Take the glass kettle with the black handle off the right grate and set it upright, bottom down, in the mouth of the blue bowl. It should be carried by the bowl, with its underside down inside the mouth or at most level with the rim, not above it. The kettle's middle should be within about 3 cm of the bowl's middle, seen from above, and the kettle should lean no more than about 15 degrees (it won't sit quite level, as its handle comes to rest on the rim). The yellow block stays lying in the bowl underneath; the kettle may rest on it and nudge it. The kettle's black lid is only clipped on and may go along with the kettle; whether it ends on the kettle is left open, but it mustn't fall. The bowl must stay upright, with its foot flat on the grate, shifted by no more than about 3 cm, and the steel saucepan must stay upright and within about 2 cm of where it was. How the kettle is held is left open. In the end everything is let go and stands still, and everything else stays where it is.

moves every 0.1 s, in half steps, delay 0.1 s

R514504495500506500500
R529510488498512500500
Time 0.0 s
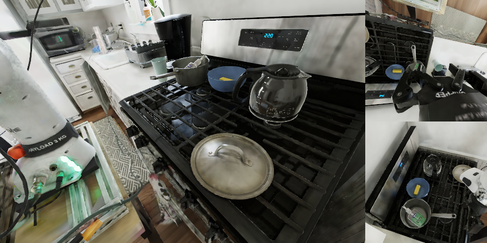C538 R449492409497598518426486566088e376431304

R558518475498522500500
R582526465496532498500
R611536455494542496494
R627542448494548496494
R636546444494552496492
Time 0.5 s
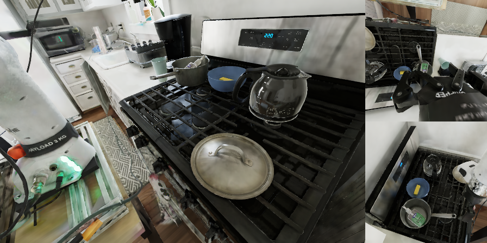C538 R460495404500599517437487576084e377430307

R640548442492554496500
R642546443492556496495
R642546445492556498500
R642542447492554498495
R646538447492554498500
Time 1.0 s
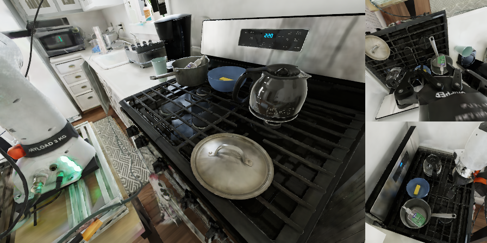C538 R484505393506599513465490593076e383427315

R647536449492554498495
R649538449492556498500
R649540449492556498495
R649544449492556498500
R649550449490556497495
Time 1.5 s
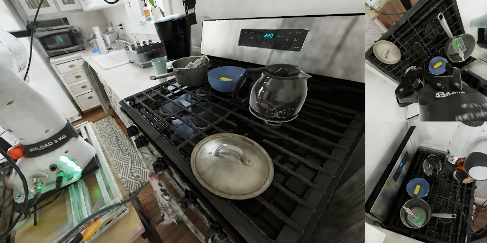C538 R509513382510599506497494600069e397425324

R647554451490556497500
R641562453492554498500
R635566456492552498500
R619568461492546498500
R604568468492542498500
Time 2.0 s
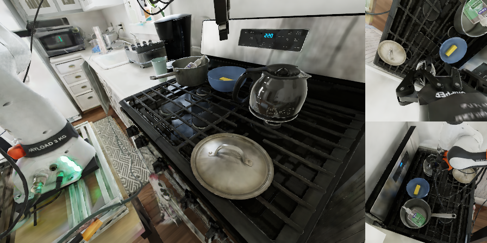C538 R531524373512599498530498595065e415427331

R582562477494530498495
R565556482496518498495
R547540487498510496495
R535528488498506496500
R525512491498504498500
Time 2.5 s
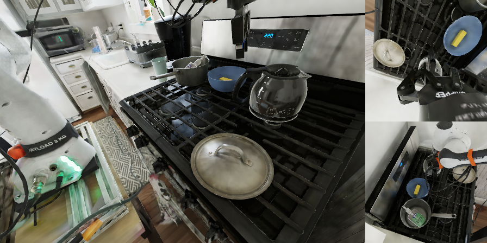C538 R542536369511599495543500590060e427431335

R518502495
R514498495
R512496495
R512498495
R510498495
R510500495
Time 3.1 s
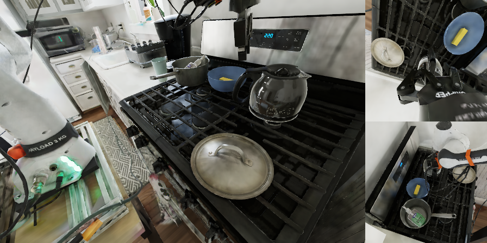C538 R544537369512599495543499590060e429432336

R506500496
R504500498
hold
hold
hold
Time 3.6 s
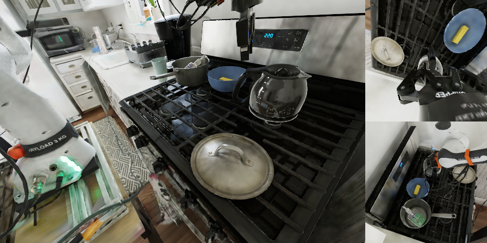C538 R545537368513599494544500590060e430432336

R496500500
R496500500
R496500500
R496500500
R496500500
R496500500
R498526498502502506500
R498552498505502510500
R504586498507502514500
R508612498511502519500
R518612501509500513500
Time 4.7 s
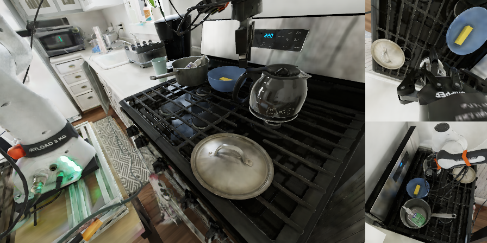C538 R544543367507600494546502589060e433434337

R530602502510498507500
R536572504508496500500
R538548504508496498500
R536522502508496496492
R536508502508496496492
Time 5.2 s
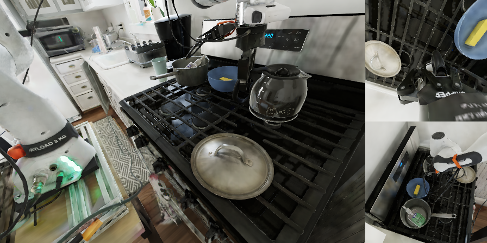C538 R546560365501600495547504588059e443440339

R532502500508496496490
R530500500506496496500
R528502500506496496493
R526502502506494498500
R522504501506494498460
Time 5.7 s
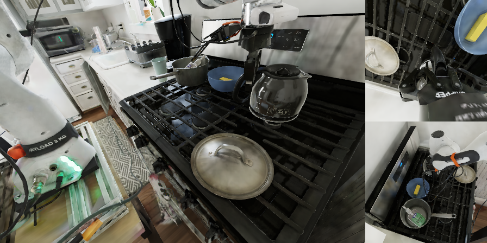C538 R550560364502600495547503588046e445441339

R518504501506496498460
R512504501506496498460
R510502503506496498467
R510504503506496498468
R510504503506496498468
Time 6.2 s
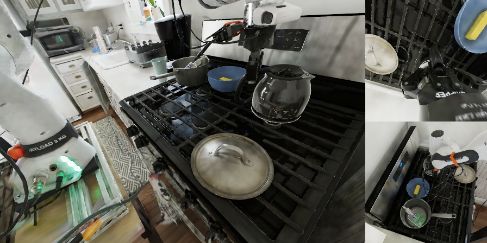C538 R551560364502600496547503588032e446442339

R508504502
R508504500
R508504500
R506504500
R502500500
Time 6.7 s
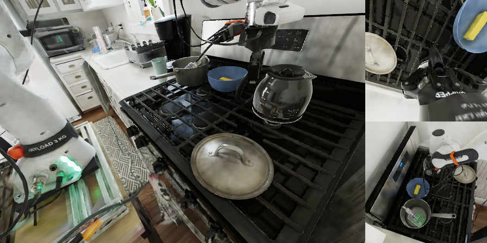C538 R552560364503600498545500589032e446442339

R500496500
R500482500
R500468500
R500438502
R498410502
R490370503498496502490
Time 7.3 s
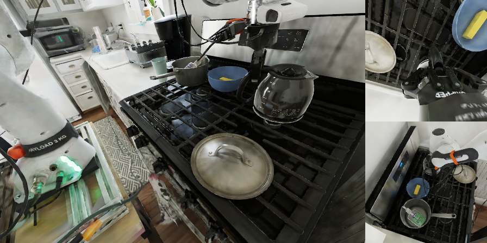C538 R554558364504600499545499589031e445442339

R482338507498492502490
R460332534498478498490
R440340562498464496490
R414384597496456496490
R397424618494450494490
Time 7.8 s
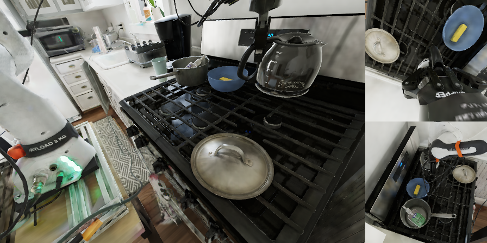C538 R553537370506600500535498594030e439437338

R386458623492450494490
R383476617492448494490
R391480606493452490490
R404478594495454488490
R421478573495460486490
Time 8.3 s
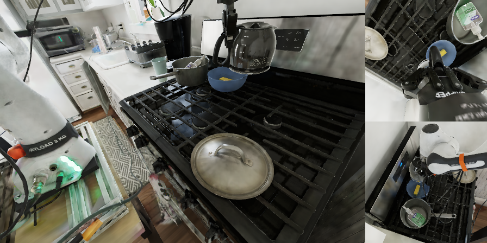C538 R536533396506600502504498600030e430433341

R432478558495466488490
R452482533497478488490
R465486516497488490490
R478484499497494490490
R485480489496498492490
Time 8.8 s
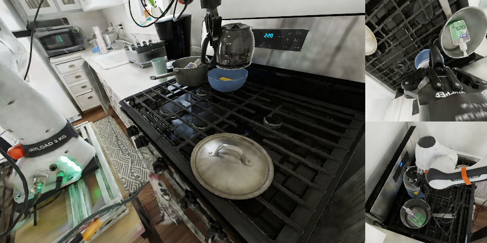C538 R526535409508600503487498599030e427432342

R489474487496498492490
R491472489496498492490
R491470489496498492490
R491470489496500492490
R489474491498500492490
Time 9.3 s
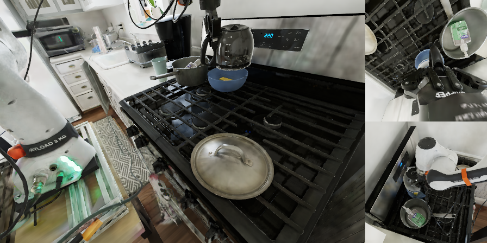C538 R526535408509600502486499599030e426432342

R488480493
R490490495
R494498498
R500504502
R504506502
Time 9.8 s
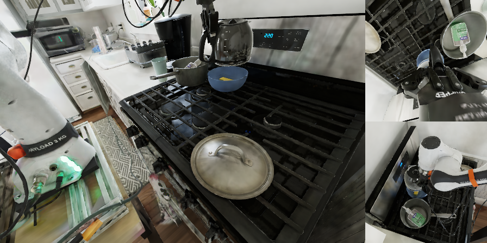C538 R524531407512599502485500599030e422430340

R506506504
R506504504
R506502504
R506502504
R506502504
R506502504
R506500504
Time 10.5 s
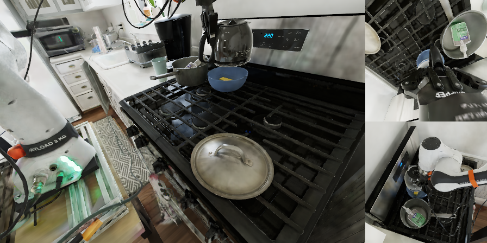C538 R524532407512599502486500599030e422430340

R506500502
R506498502
R504496502
hold
hold
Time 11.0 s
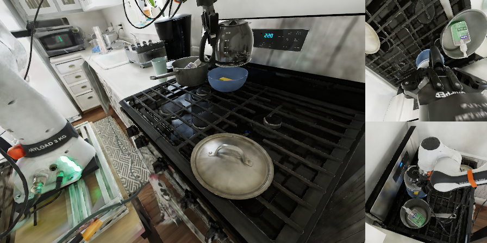C538 R525532407513599502486500599030e423431341

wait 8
R498518496498498500490
R496536496
R496536496
R498542498498498498490
R498542500
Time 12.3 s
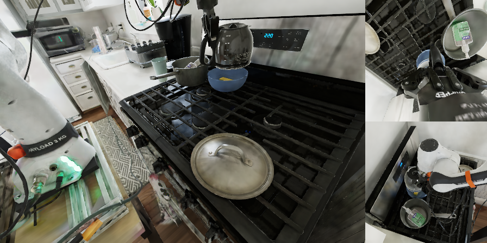C538 R525535407511599500485501599030e424431342

R500540500
R498532500
R498528500
R498524500
R500524500
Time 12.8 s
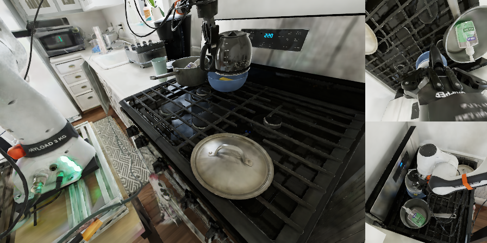C538 R525541407511599499484502599030e426432343

R500524500
R500522500
R498522500
R498516500
R498510500
